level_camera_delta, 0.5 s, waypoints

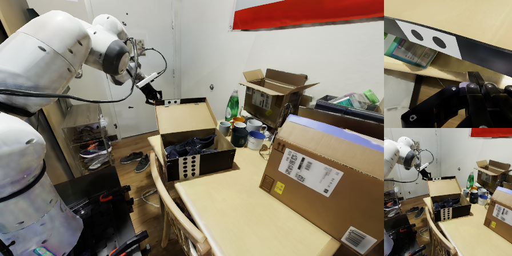R -186 344 915, 63 76 -18, -68 42 -60, 0. Camera 539, 2 48 88, 100 -3 0

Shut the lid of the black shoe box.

R530460454517500502499
